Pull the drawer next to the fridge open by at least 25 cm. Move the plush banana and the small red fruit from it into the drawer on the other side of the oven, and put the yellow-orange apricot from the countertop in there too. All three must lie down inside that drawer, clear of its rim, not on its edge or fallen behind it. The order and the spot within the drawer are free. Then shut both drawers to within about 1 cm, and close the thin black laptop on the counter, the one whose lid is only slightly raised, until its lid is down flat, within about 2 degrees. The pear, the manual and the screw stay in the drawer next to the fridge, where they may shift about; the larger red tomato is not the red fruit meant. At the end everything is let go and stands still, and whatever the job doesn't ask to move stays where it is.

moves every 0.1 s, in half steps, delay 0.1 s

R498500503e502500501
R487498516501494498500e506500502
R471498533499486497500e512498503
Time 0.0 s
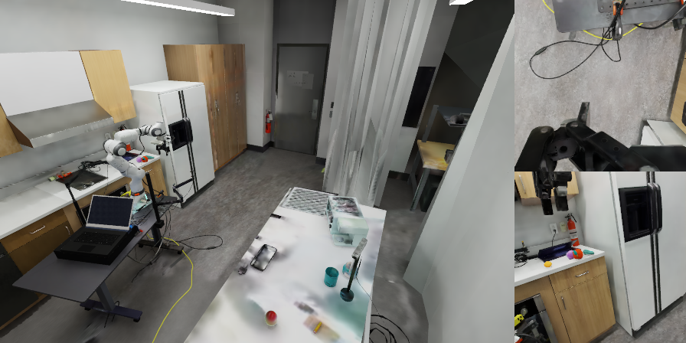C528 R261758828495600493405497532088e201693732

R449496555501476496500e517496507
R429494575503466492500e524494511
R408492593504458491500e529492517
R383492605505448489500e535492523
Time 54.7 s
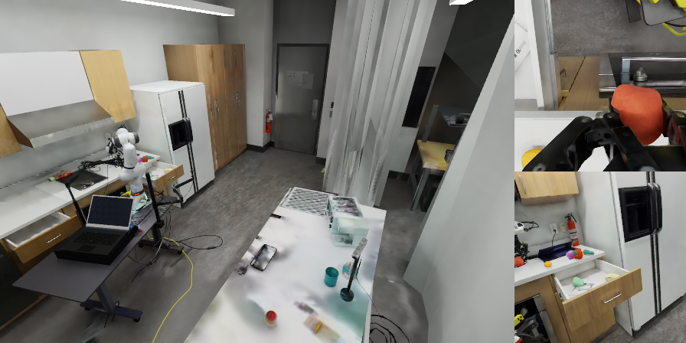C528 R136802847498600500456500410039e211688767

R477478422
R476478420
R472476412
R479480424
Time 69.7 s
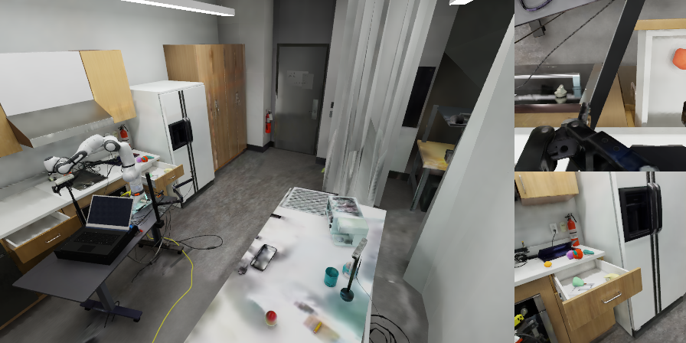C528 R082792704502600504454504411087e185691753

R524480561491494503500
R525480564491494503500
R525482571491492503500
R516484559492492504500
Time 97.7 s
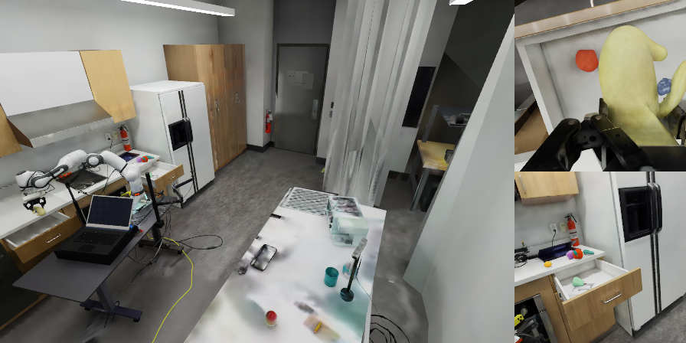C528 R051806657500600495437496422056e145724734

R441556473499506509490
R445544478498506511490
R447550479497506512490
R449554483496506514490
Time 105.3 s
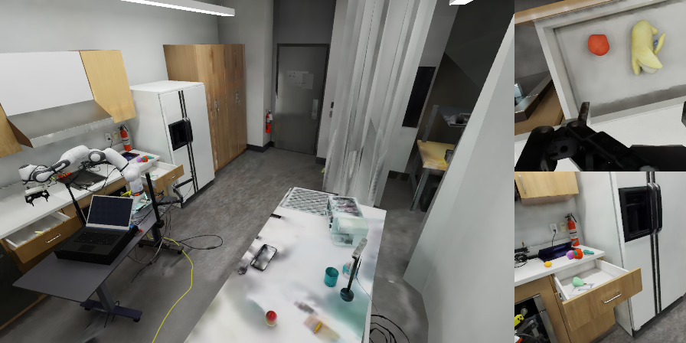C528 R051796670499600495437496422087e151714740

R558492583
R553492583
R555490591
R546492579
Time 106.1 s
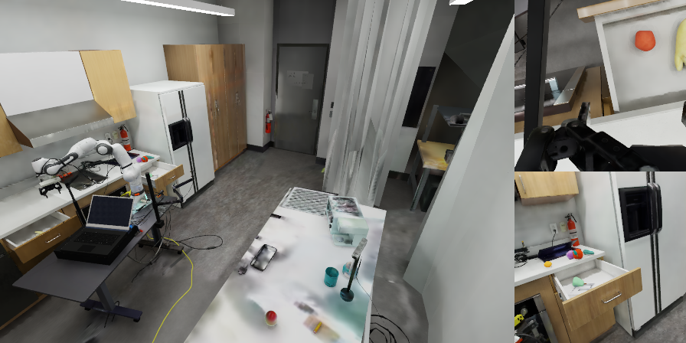C528 R065791692502600498439499421087e167699750

R540490584503502507500
R540492589503502507500
R539494597501502506500
R531496583500502507500
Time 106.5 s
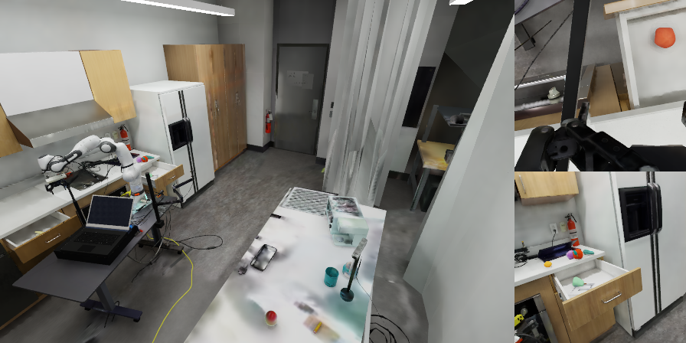C528 R070788702503600499439501421087e175695753

R531496587500502507500
R532496590500502507500
R533496599500502507500
R526496584502502508500
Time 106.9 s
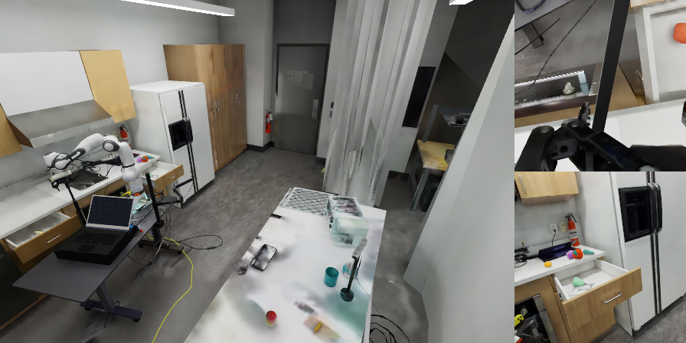C528 R075787714503600499440501420087e182692755

R527496587502502508500
R527498590502500508500
R527500597500500507500
R521500584500502507500
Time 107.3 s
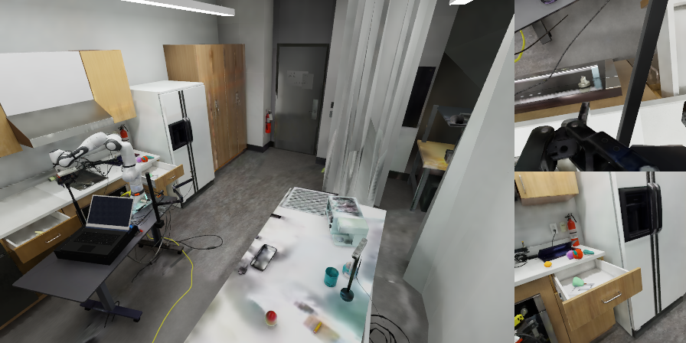C528 R079786726503600500441502419087e189690756

R519502587500502507500
R520502590500502507500
R522504598500500507500
R517504583500500507500
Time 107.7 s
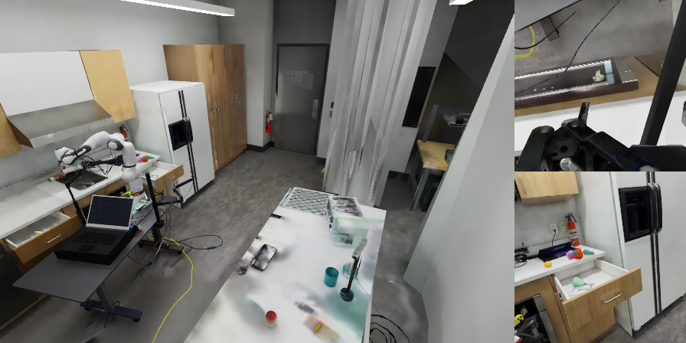C528 R081785738504600500442502419087e194689758

R516504585500500507500
R514506588500500507500
R513508597500502507500
R510508583502502508500
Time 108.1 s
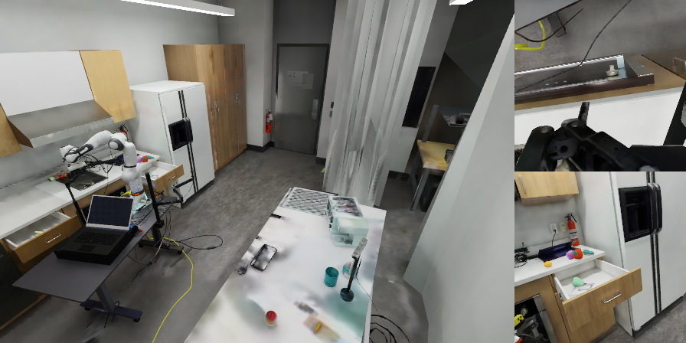C528 R084785750504600499443502418087e197688759

R510508586502502508500
R511510589502500508500
R514510598502500508500
R513510585503500507500
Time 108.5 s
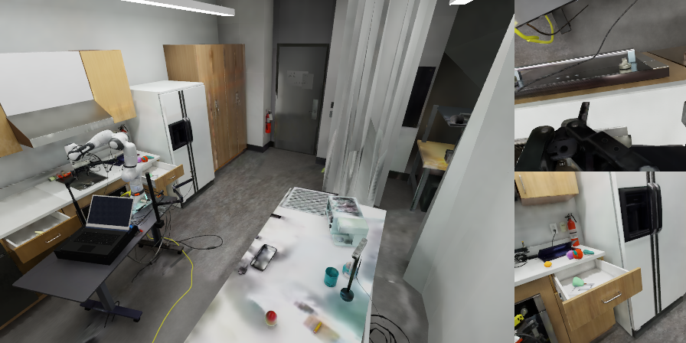C528 R085786762504600499443501418087e199688760

R514510588503500507500
R517510590504500508500
R518512600504498508500
R517512588504500508500
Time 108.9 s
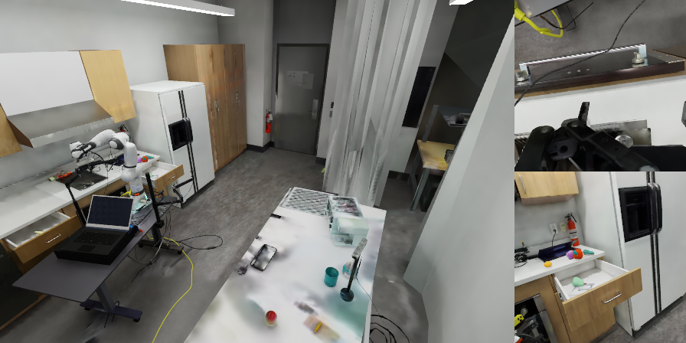C528 R087787773503600497444500417087e200688762

R520512590504498508500
R523514592506498509500
R527514601507498507500
R525514586507500507500
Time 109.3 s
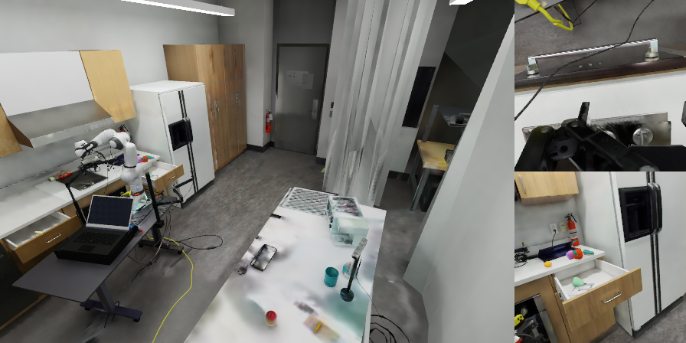C528 R090788785502600496445498416087e201688763

R528514588507498507500
R530516589507498507500
R533516599507498507500
R529514584506498506500
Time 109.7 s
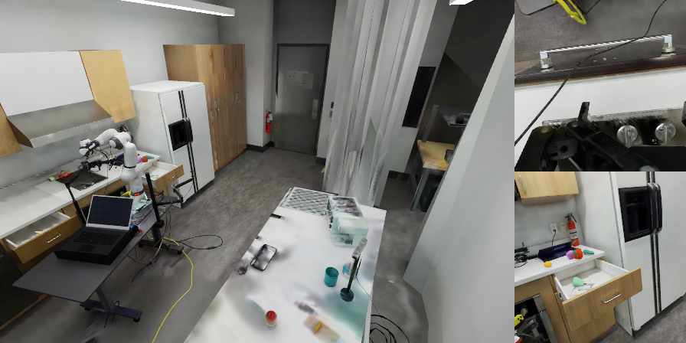C528 R093789797502600497446498416087e202688764

R532514586506498506500
R535516588507498507500
R540520596506498509500
R534518580507498507500
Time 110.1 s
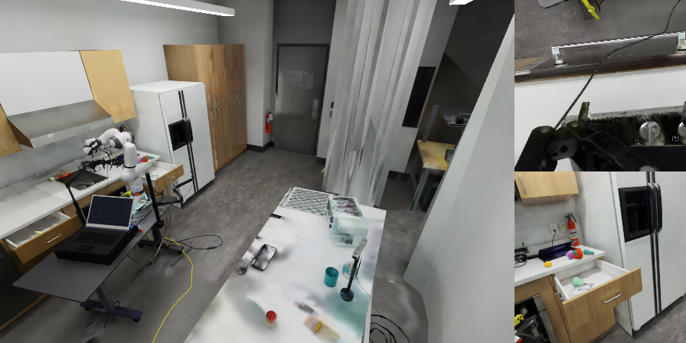C528 R098791808501600496448497415087e202688766

R538518580506498506500
R540520581506498506500
R543522591506498506500
R536520579506498506500
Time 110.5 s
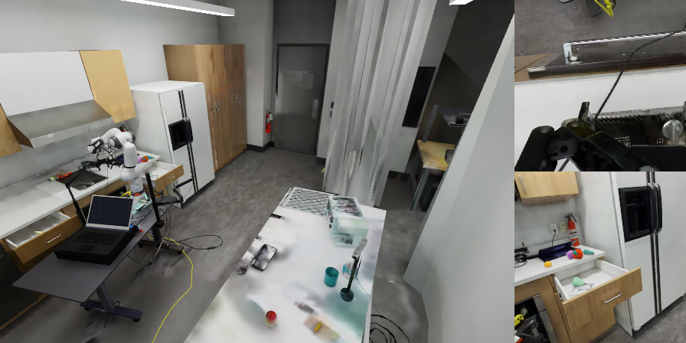C528 R103793819499600495449495414087e203688767

R540522581506498506500
R540526581506498506500
R544528589506498506500
R538528577507498504500
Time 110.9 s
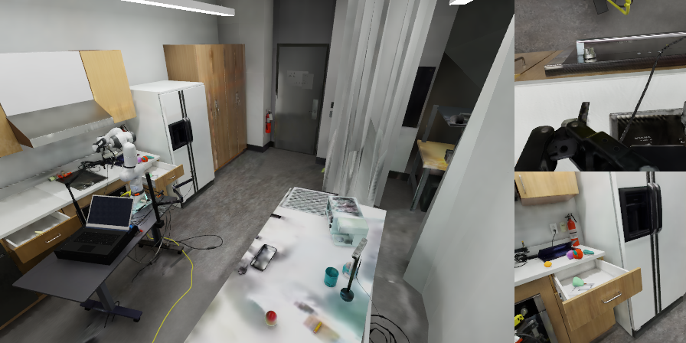C528 R109794829497600495451494413087e204688768

R539528579507498504500
R540530581507498504500
R544532589504498505500
R539528576504500505500
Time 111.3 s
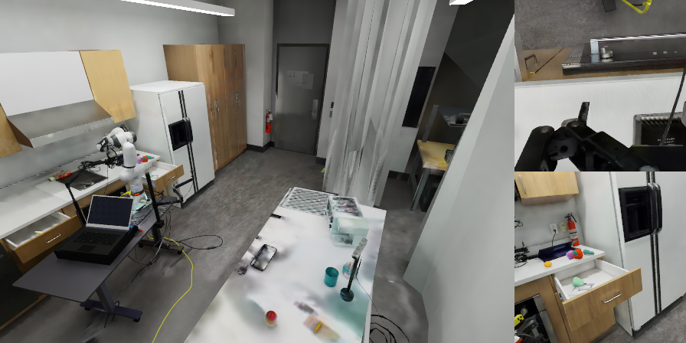C528 R116796839496600495452494412087e204688770

R541530575504500505500
R543528576504500505500
R549530582504498508500
R541526572504500505500
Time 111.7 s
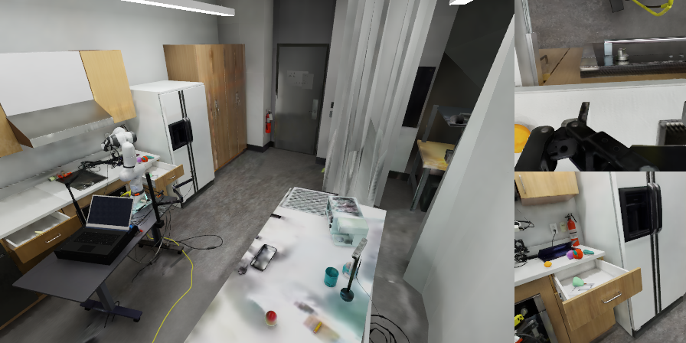C528 R123799849495600494454492412087e203688772

R547528570504500505500
R553530569506500506500
R561532574504500508500
R554528564504500508500
